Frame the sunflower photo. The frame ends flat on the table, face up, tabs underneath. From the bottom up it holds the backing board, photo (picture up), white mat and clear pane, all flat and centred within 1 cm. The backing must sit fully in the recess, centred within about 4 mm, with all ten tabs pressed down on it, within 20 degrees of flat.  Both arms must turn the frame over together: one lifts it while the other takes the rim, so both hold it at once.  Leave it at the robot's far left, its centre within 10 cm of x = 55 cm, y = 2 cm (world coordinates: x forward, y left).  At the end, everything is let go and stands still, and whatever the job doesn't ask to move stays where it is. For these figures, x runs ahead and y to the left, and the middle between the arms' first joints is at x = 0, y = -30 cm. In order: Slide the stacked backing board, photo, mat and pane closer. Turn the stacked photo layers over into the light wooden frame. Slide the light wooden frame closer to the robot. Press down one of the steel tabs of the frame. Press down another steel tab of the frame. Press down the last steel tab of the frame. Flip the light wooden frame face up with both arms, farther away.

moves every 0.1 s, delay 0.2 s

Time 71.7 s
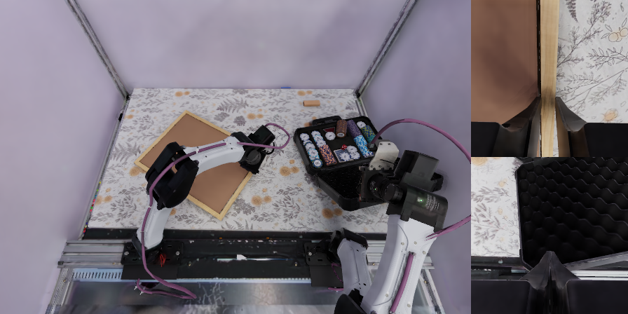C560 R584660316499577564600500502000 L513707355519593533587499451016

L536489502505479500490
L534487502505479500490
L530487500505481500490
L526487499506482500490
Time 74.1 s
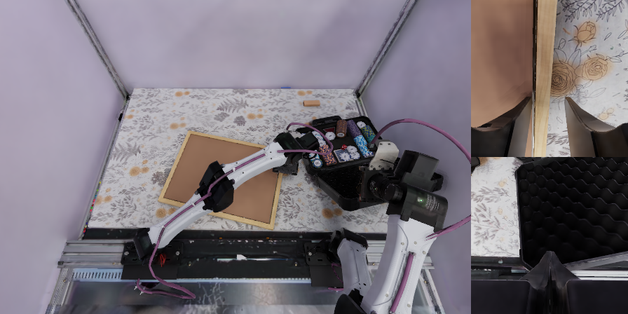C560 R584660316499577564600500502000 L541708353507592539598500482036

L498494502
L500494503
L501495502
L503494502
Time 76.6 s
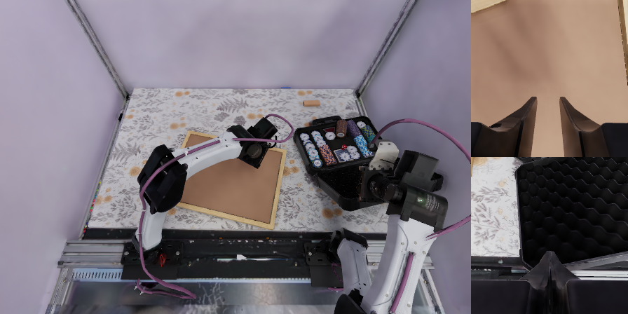C560 R584660316499577564600500502000 L508694357522589539584503445025

R445546498495464496500 L443514518498542501500
R451543501497468495500 L442517515498542502493
R453543504498469495500 L441519511496542502500
R452543506498469495500 L438521506494543503494
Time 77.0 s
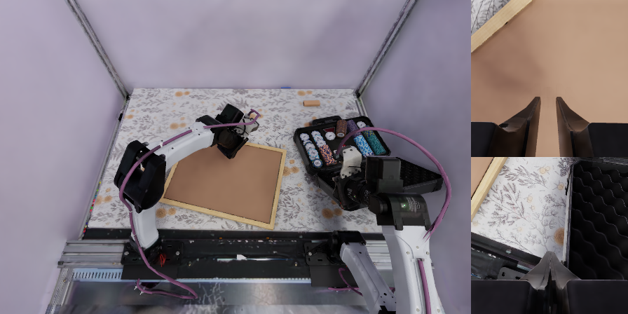C560 R567670315476579556591499540000 L489693367533589531562505421017

R450543508499468496500 L437520504493543503500
R448543508500467496500 L438519504492543502495
R447542508501465497500 L441520506492543501500
R444541507502462498500 L441526504490543502500
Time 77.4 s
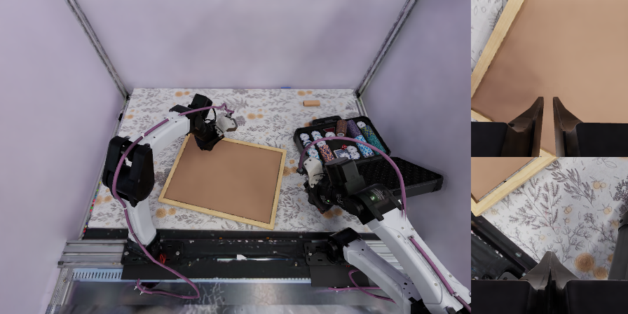C560 R551683314461583539571500571000 L467694374538590520532508406010

R442540507502460500500 L441529500488542502500
R451539505502466501500 L454534494487536501495
R462537503503472502500 L468538489487530499495
R478524501504482503500 L487535481487521497500
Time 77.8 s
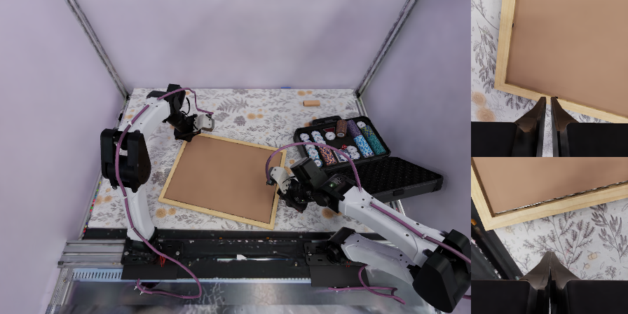C560 R535697315455587519542502591000 L446694382537593508498509400004

R488513499504488503500 L499529480488513496500
R494505498504493502500 L505522483490507496500
R497504495502495501500 L506519485490504496500
R500506493501495499500 L507519485490502496500
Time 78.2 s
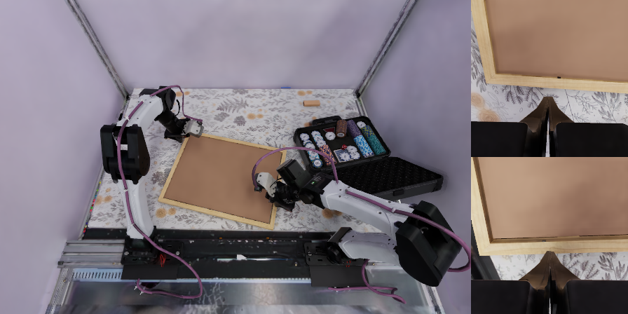C560 R528703317450586513527501596000 L439699382536593498479506402000

R502507492500496499500 L506519485490501496500
R503506492499496499500 L505518487490500497500
R502503495 L504514489492500498500
R500500498 L503507493495500499500
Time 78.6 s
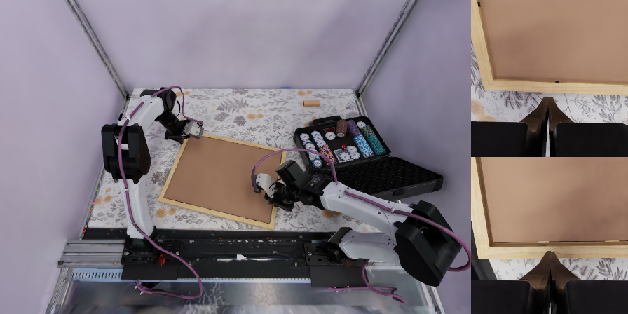C560 R528705316450586512524500597000 L440702381538592494477503403000

L501500497
L500497500
L500497501
L500497502
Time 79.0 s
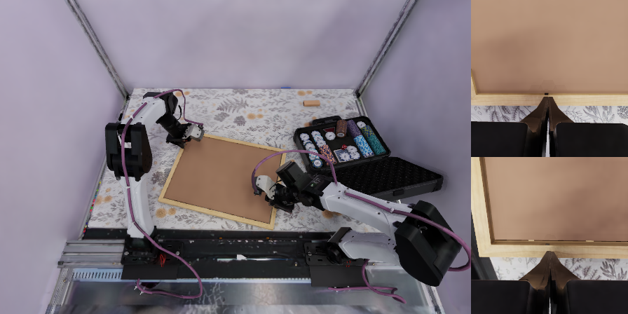C560 R528705316450586512523500597000 L440704379539592489477498403000

L499498502
L499498502
L499498502
L500498502
L500498502
L499498502
L499498502
L499498501
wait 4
R498502499500501500514 L499501501501501500514
R496505499500502500505 L499504502501501500505
R496507499500502500505 L499506502501501500505
R498509502501503500500 L500508501
R499509505501504500500 L500510500
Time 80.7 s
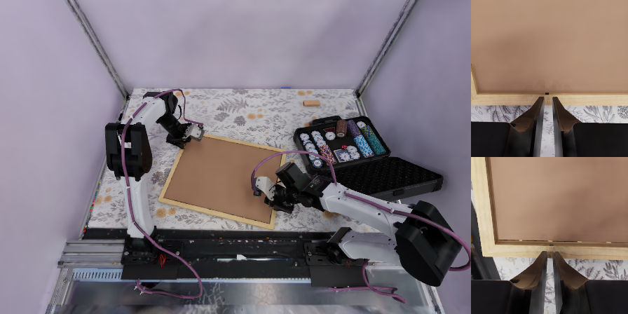C560 R527705314449586510521501598001 L440704379539592489477498403002

R499508506501504499500 L500511499
R505512501499503496500 L499516494497502501500
R511516497497503494500 L499520490495502501500
R514518494496503492500 L499523488493502502500
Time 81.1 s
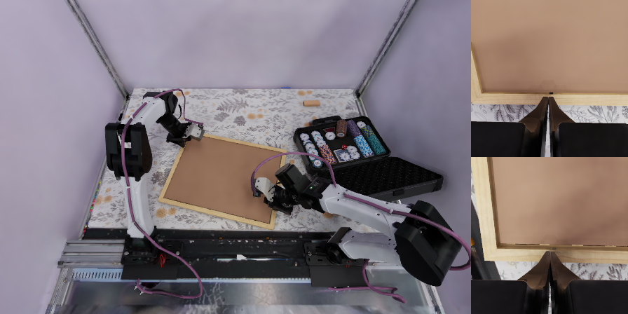C560 R526706314448585511522501598001 L441704380539592491476501403001

R516519493495503491500 L498523488493501502500
R518521491495503490500 L499525487492501502500
R519523489494503489500 L499527486492502502500
R520524488494503489500 L500528484491502502500
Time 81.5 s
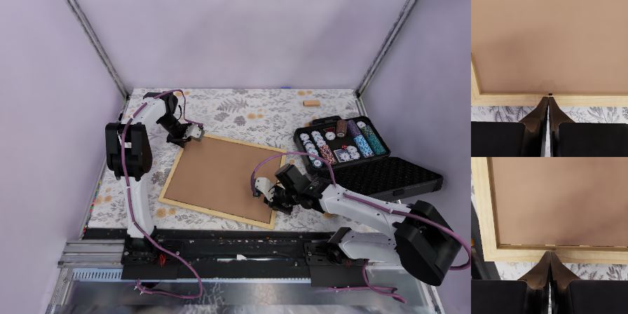C560 R526706314448585511522501598001 L441705380539592490476500403001

R522526486493503488500 L501529484491502502500
R524527485492503487500 L502528484491502501500
R525528484492503487500 L502530483491502501500
R524528484491503487500 L502530483491502501500
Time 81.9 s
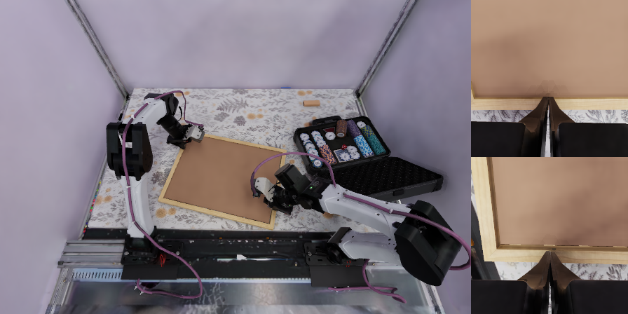C560 R526706314448585511522501598001 L440706379539591489476498403001

R524528484491503487500 L502530483491502501500
R524528484491503487500 L502529483491502501500
R524527484492503487500 L502530483490502501500
R524526484492503488500 L502529483490502501500
R524527484492503487500 L502529483491502501500
R524527484492503487500 L502529484491502501500
R525528484492503487500 L502529484491502501500
R524527484492503487500 L502529483491502501500
R515524488493502491500 L508529481490502499500
R507521492495501494500 L513530479489502498500
R507520492495502494500 L513531479489503498500
R505519494496502495500 L515533478489503497500
R503517495496502496500 L518534477489503496500
R501517496496501496500 L521535476488503496500
R499516497496501497500 L523536475488503495500
R497514498497501498500 L526536475488503494500
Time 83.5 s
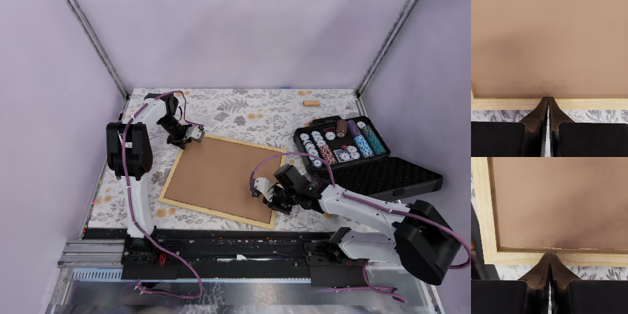C560 R526706315448584512522500598001 L440706379539592489476499403001

R494513499 L528537474487503494500
R492511500498500499500 L531537473487503493500
R489510502498500500500 L534537472486503492500
R490509501 L533538472486503492500
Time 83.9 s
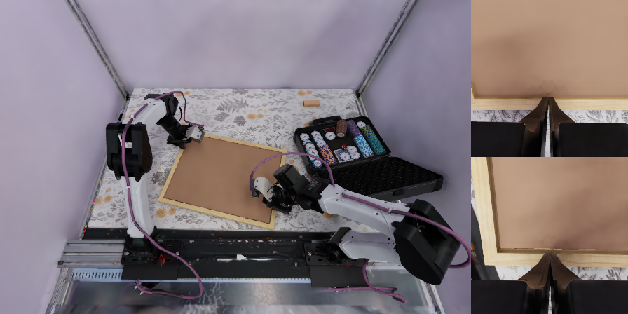C560 R525706315448585512522500597001 L441706379539592490476499403002

R489507502499500501500 L535538471486503492500
R487506503500500502500 L535538471486503491500
R489508502 L530537472486502493500
R493508502499501501500 L521536475487501494500
